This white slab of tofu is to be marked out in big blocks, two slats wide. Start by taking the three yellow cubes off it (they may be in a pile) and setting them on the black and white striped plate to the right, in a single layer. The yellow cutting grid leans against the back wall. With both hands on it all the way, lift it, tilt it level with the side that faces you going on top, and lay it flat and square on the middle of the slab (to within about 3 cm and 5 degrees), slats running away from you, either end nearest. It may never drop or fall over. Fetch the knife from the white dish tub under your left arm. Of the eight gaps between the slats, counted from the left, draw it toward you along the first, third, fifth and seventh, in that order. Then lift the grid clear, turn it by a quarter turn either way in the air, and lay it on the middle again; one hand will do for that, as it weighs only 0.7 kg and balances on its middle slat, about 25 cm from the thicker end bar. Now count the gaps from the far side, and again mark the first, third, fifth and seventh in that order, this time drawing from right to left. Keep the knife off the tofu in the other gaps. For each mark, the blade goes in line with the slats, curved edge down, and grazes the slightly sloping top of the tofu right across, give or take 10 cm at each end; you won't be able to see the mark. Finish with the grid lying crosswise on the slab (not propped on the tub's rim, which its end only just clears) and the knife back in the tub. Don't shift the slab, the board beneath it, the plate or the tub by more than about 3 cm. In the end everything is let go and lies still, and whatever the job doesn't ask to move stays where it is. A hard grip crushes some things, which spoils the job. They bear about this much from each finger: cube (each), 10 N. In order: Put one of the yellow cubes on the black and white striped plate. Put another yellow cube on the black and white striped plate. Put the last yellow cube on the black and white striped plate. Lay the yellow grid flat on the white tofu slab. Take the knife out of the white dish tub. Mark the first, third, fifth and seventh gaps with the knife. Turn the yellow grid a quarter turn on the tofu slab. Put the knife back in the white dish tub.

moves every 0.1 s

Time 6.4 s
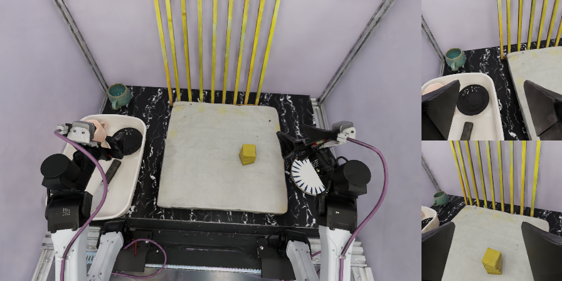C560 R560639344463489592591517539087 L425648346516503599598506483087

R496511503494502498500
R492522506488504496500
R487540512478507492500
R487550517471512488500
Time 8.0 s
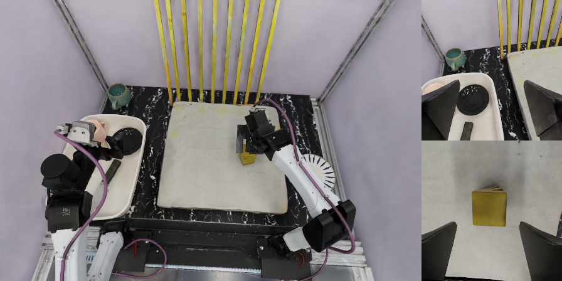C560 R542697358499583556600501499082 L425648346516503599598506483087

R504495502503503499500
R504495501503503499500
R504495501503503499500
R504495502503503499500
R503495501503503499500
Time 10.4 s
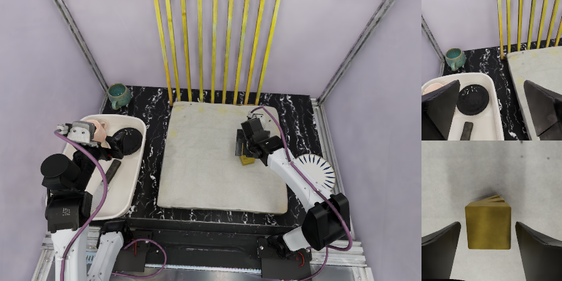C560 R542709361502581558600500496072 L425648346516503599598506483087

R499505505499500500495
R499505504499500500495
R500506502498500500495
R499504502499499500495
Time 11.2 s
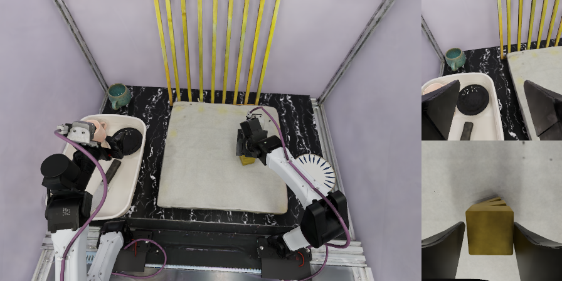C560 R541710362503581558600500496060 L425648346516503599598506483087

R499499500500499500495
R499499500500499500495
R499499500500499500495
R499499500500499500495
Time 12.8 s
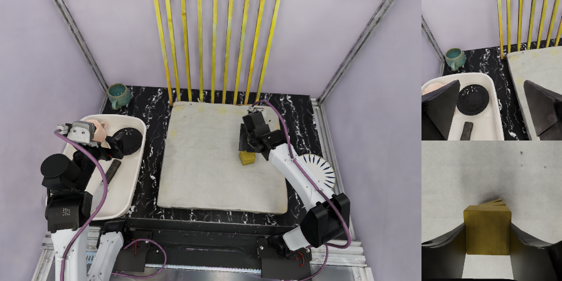C560 R542701364500580559600502496048 L425648346516503599598506483087

R569487493498507498500
R584504489498509497500
R587512487498508497500
R581514489499505498500
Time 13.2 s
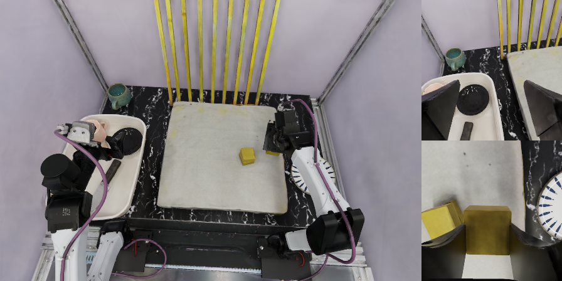C560 R568701361509582556599501483048 L425648346516503599598506483087

R576513495501504499500
R575511499502503499500
R574510500503503499500
R574509501503502498500
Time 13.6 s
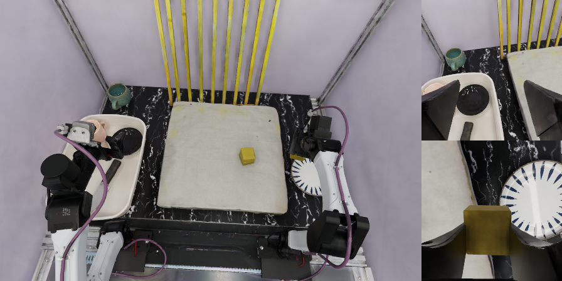C560 R590704359513583554597501474048 L425648346516503599598506483087

R575512501503502498500
R571524503501502498500
R566532505501501499500
R546542510
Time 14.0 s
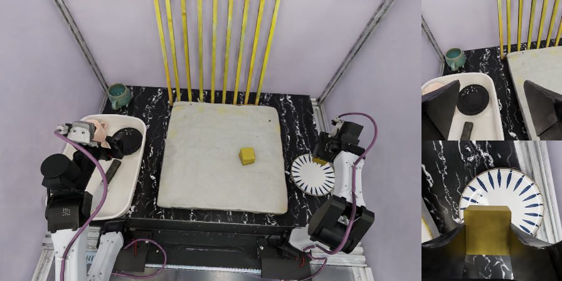C560 R615710357519583553594500466048 L425648346516503599598506483087

R529549513502498499500
R512547513503497499500
R506541514504497498500
R504527513505497498500
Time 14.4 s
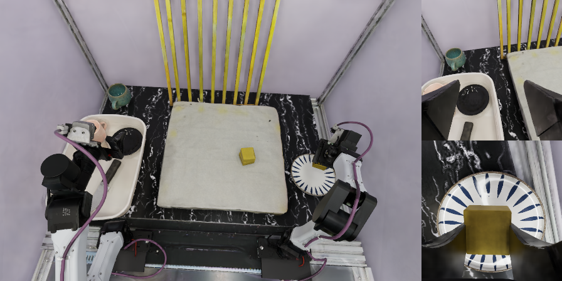C560 R622726358517584551594501466048 L425648346516503599598506483087

R504517513505498497500
R503508510504499498500
R501504506503499499500
R500504502
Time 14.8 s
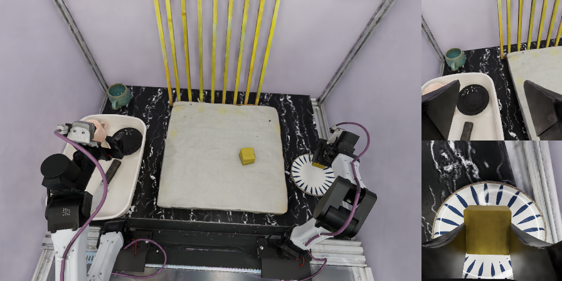C560 R623729361519582554594500467048 L425648346516503599598506483087

R499504500
R498504500
R498505499
R498504499
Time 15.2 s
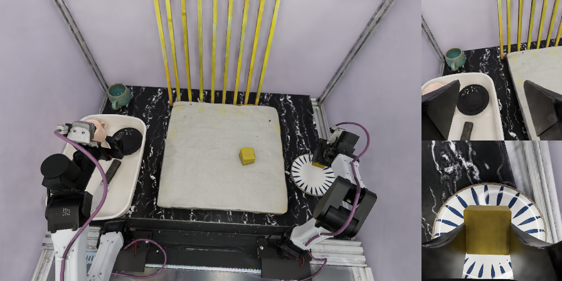C560 R623729361518582555595501467048 L425648346516503599598506483087

R498504499
R499502499
R500500500
hold
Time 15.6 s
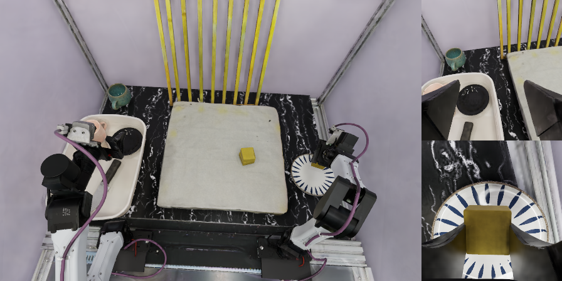C560 R623730361518582555595501468048 L425648346516503599598506483087

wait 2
R500507501
R501515502
R502522502
R502527502500500499500
R502520503
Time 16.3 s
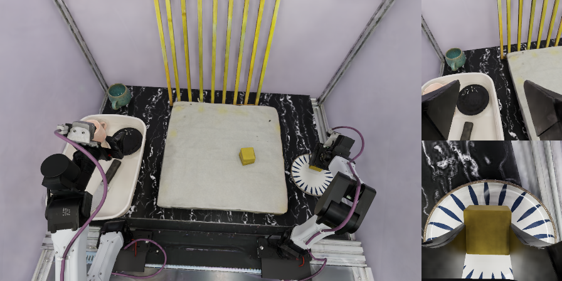C560 R622736361517583554595501468048 L425648346516503599598506483087

R503513505502500498500
R504504505503500498500
R504500505503501498500
R503499503502501499515
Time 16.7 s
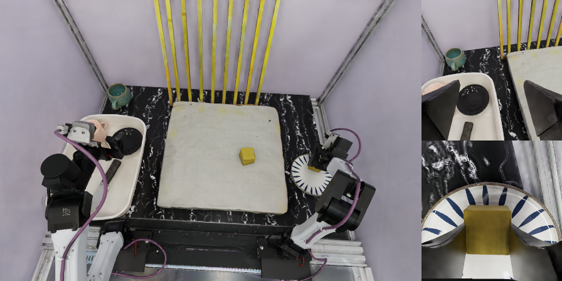C560 R623739361518581555595500468049 L425648346516503599598506483087

R502499501501500499515
R501500500500501500512
hold
hold
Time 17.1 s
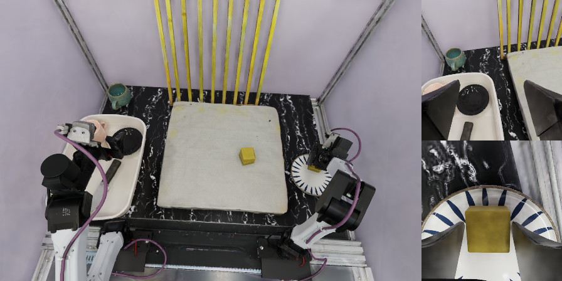C560 R623739362519581556595500468062 L425648346516503599598506483087

hold
R500490498
R500479497
R499458495
R500435495
R496411493503500498500
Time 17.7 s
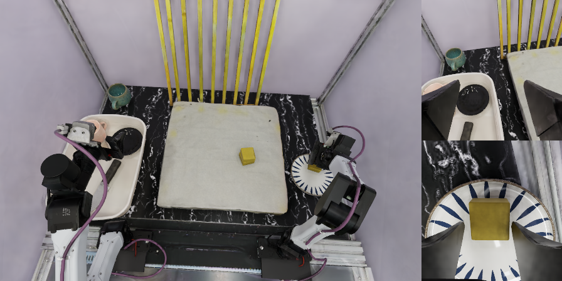C560 R623731361518582554595501468062 L425648346516503599598506483087

R490402485503500498500
R478408474
R469418467496499502500
R447444471494496503500
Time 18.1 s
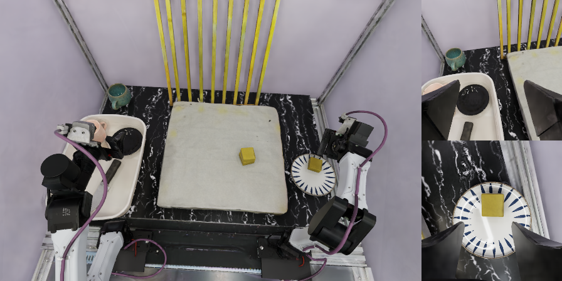C560 R619702359520577560595499470062 L425648346516503599598506483087

R428465477494492503500
R413487482494490503507
R412497485495490503507
R417504487495493502509
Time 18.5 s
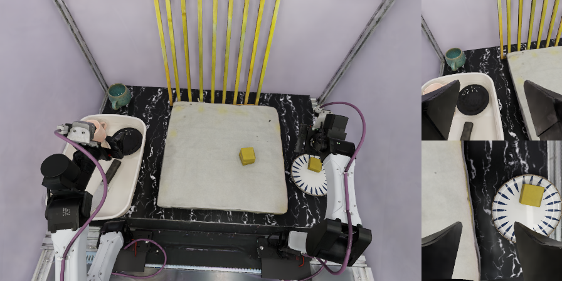C560 R591695358507579561599501487069 L425648346516503599598506483087

R422507488495494501505
R424506491496495500507
R425504493498495500500
R431504495498496499506
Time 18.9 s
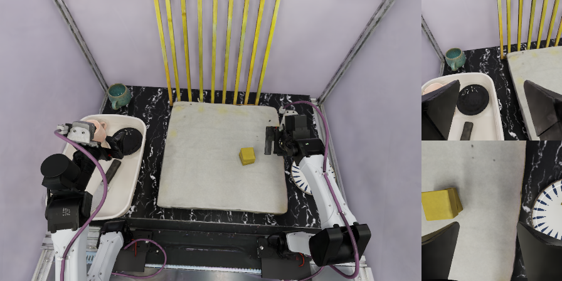C560 R563697357497580559600502503076 L425648346516503599598506483087

R435505498498497499500
R449505502499499499500
R458500505502501499500
R477500506504503500500
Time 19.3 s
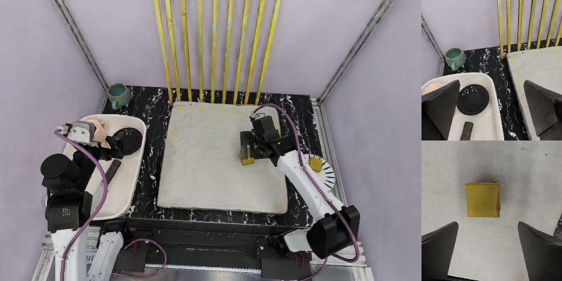C560 R544703356492584554599501512078 L425648346516503599598506483087

R490500509505505500500
R499498510505506500500
R503498508504505499500
R504500505502504499500
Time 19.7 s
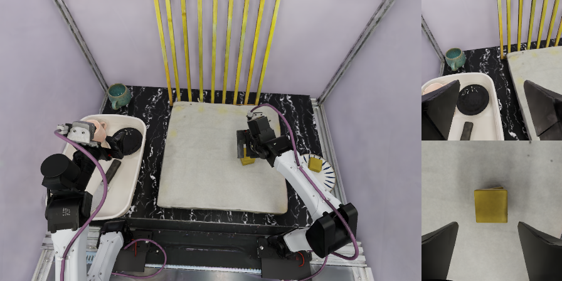C560 R541702358492582557599502511078 L425648346516503599598506483087

R505501504502504498500
R505501503501504498500
R504502502501504498500
R505502502501503499500
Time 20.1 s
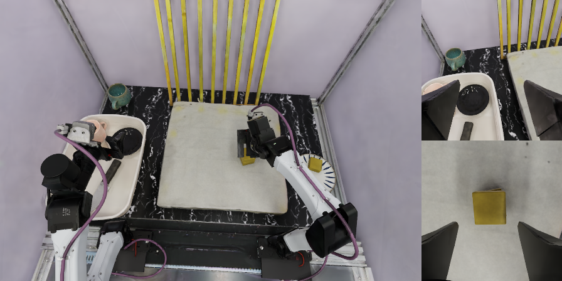C560 R542702358494581558600501509078 L425648346516503599598506483087

R503501501
R502500500
hold
R500498500
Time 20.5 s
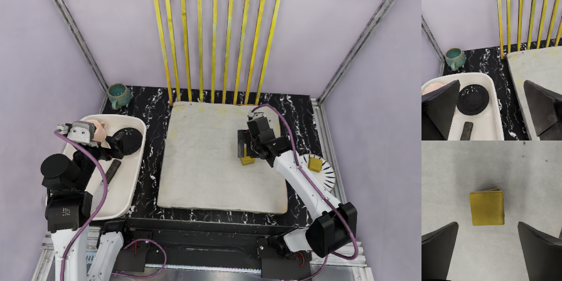C560 R543703358495581558600500508078 L425648346516503599598506483087

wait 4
R499506502
R498514504500498500500
R497523507500497500496
R496528509500497500500
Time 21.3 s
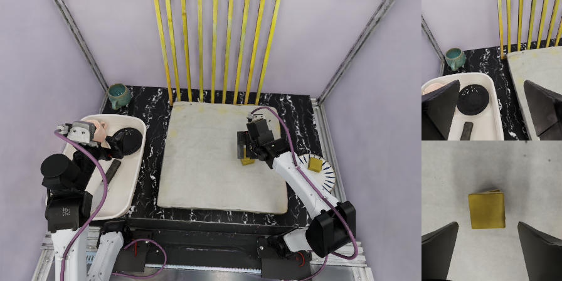C560 R542707359495581558600500508077 L425648346516503599598506483087

R495529511500496500495
R495529512500495500500
R495522511500495500500
R495516510501496501500
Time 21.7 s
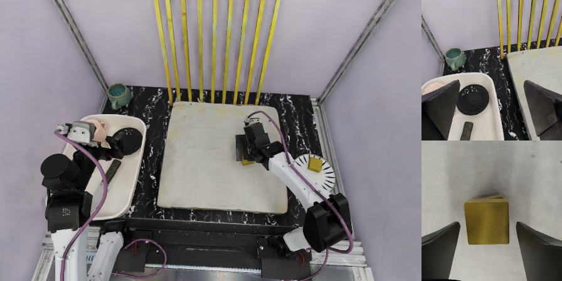C560 R542715361495581558600499509074 L425648346516503599598506483087

R496508508501497501500
R498505505500497501500
R498504503499497501495
R499505502498497500495
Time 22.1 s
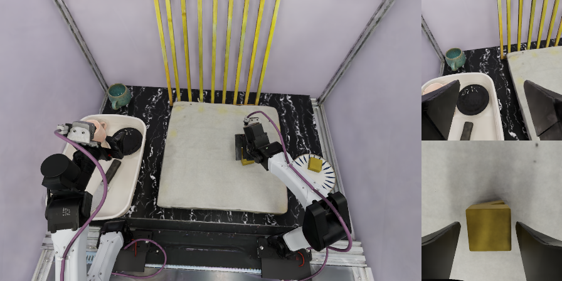C560 R541715362494580559600500510073 L425648346516503599598506483087

R499505501498497500495
R500505501498497500495
R500504501499498500495
R499501501499498500495
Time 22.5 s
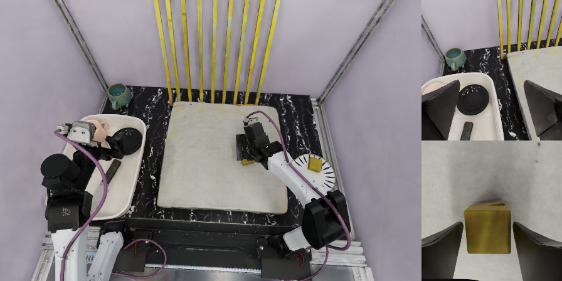C560 R541717362493581558599500511065 L425648346516503599598506483087

R499500500500499500495
R499500500500499500495
R500499500500500500495
R500499500500500500495
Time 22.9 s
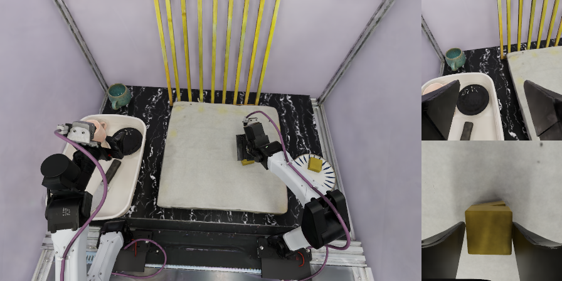C560 R541717362493581558599500513059 L425648346516503599598506483087

R500499500500501500495
R500499501500501500495
R500499501500501500495
R500499501500501500495
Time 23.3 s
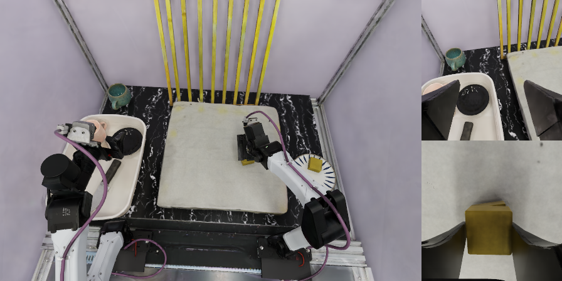C560 R541717362493581558599500513053 L425648346516503599598506483087

R500499501500501500495
R500498501501501501495
R500498501501501500495
R500498500501500500495
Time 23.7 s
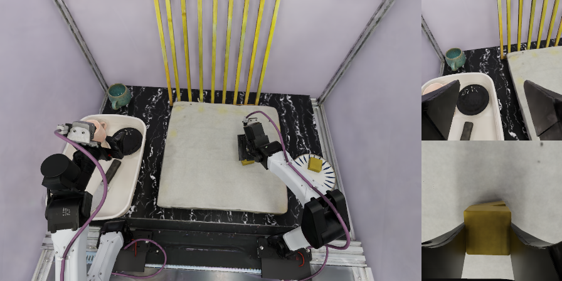C560 R541717362493581558599500513048 L425648346516503599598506483087

R500498501501500500495
R500498501501500500495
R500488500501500500508
R500477500
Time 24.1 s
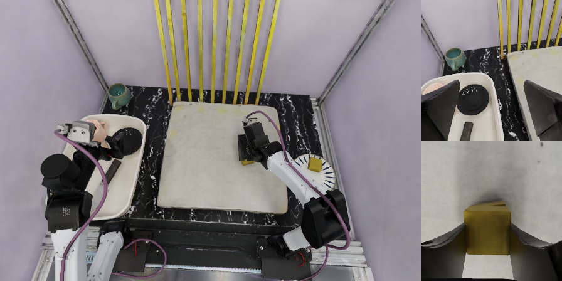C560 R541717362493582557599500513048 L425648346516503599598506483087

R510462498501502500500
R520448496501503501500
R547459488501507500500
R569475480500510500500
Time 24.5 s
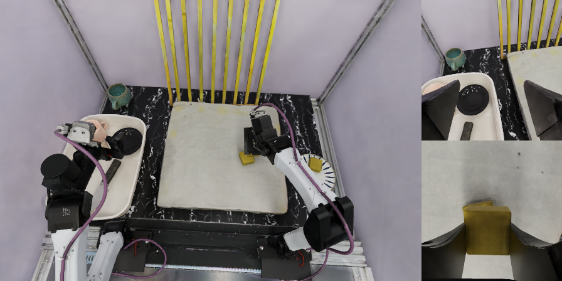C560 R548705363496580560600501506048 L425648346516503599598506483087

R582492473498510499500
R583508469496509498500
R579515469495507498500
R575515471495505499500
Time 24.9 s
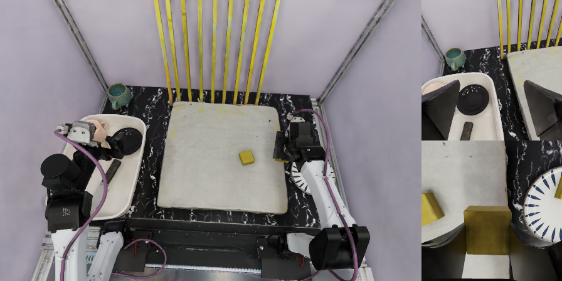C560 R577704355507580560599500488048 L425648346516503599598506483087

R574512474497504500500
R573509476498504500500
R571510476498503500500
R569510478499502500500
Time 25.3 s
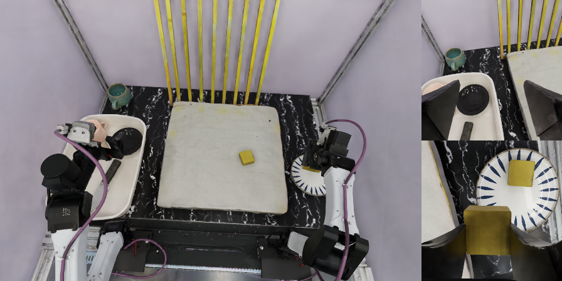C560 R604706347517581556596499472048 L425648346516503599598506483087

R566516481499502501500
R565523485499501501500
R547537497501498501500
R531545508503496500500
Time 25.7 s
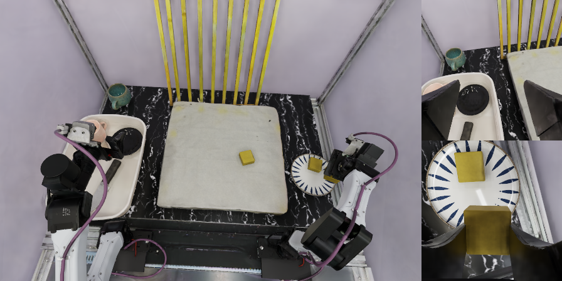C560 R625714339521583551593500462048 L425648346516503599598506483087

R512546515504493499500
R503543518504493499500
R501530517505494498500
R501519516506495498500
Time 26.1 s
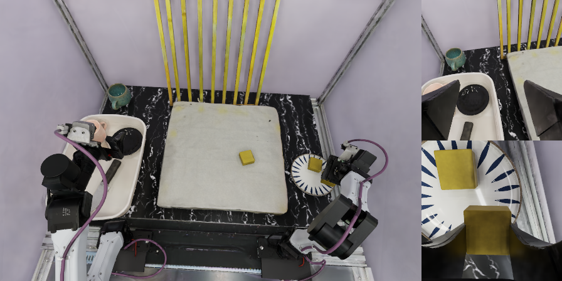C560 R628727341520584551593500464048 L425648346516503599598506483087

R499509512505495498500
R497504509504495499500
R495503506503495500500
R493504504502495501500
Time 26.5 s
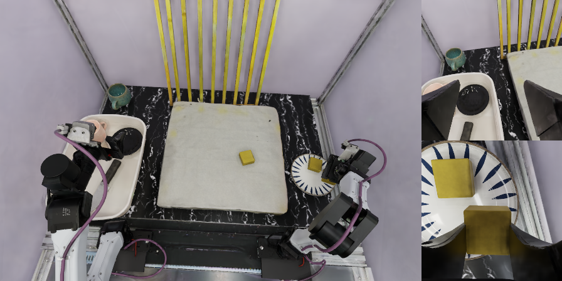C560 R630728343522582553593499464048 L425648346516503599598506483087

R492505503501495501500
R492505503501495501500
R492505502501496502500
R494503502501497501500
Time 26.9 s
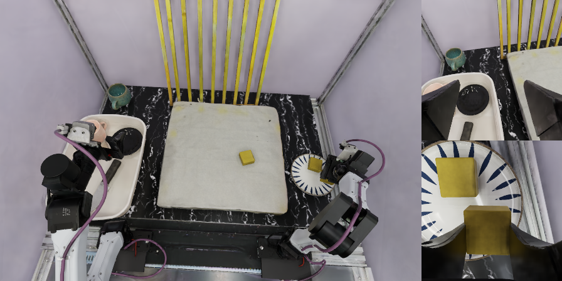C560 R628729343520581554594499466048 L425648346516503599598506483087

R497501502
hold
hold
hold
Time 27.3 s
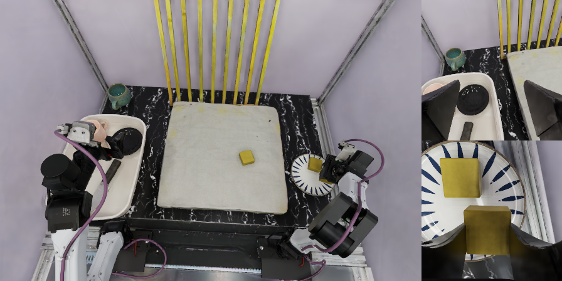C560 R627729344519581556595500468048 L425648346516503599598506483087

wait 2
R501508499
R501516499
R501524499
R501527500
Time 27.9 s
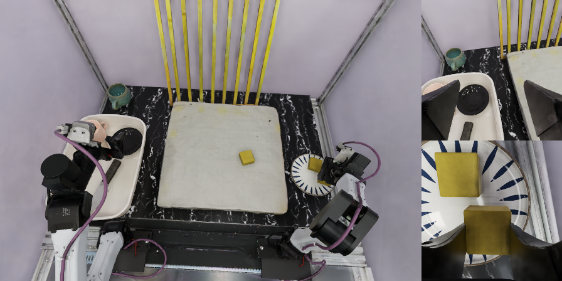C560 R627734343518582555595501468048 L425648346516503599598506483087

R503521502
R504513503
R505504504
R504500504
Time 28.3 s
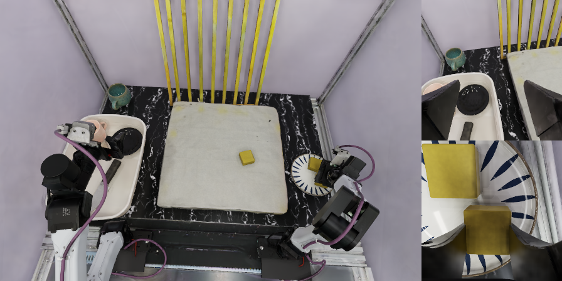C560 R627739343518582555595501468048 L425648346516503599598506483087

R504499503501501499515
R503499501500501500515
R501500500500501500512
hold
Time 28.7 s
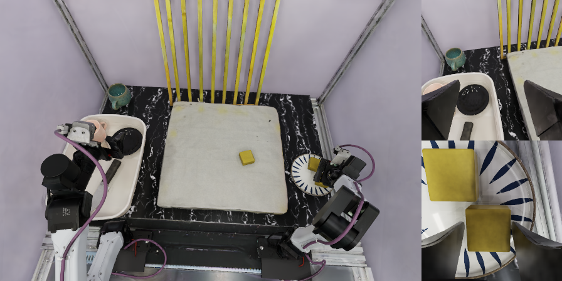C560 R627739344519581556595500468062 L425648346516503599598506483087

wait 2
R501490498
R501479498
R500458495
R500436495
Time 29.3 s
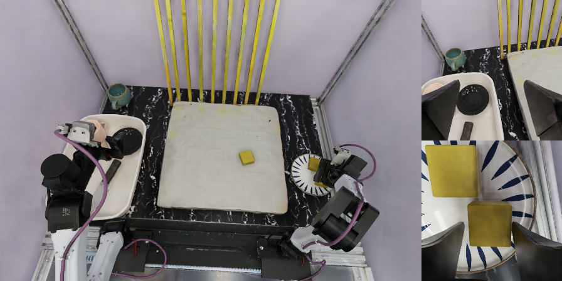C560 R627735343518582554595501468062 L425648346516503599598506483087

R494417488
R485412478
R461428472497497502500
R443443473495493504500
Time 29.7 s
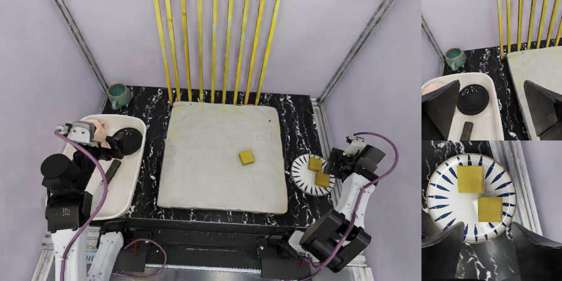C560 R624709342521577560595497469062 L425648346516503599598506483087

R424471486493488505505
R414489497493486505505
R414500505494486504507
R419503508495488502500
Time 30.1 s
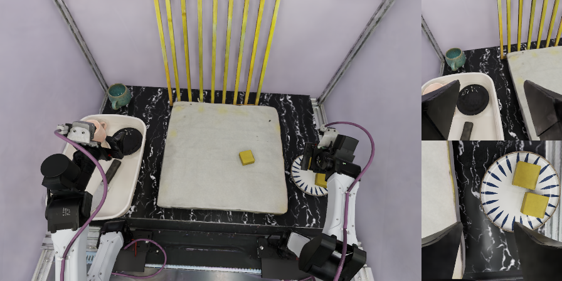C560 R596703346505579561600500492068 L425648346516503599598506483087

R424505509496489501506
R426506510496490500500
R428506513497491500506
R429505518498491499500
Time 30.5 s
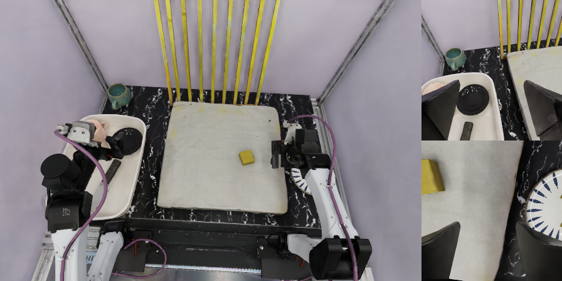C560 R569707350491583556599502513074 L425648346516503599598506483087

R433498523501492499506
R437489528505492500500
R448489527506494500500
R458493524506496500500
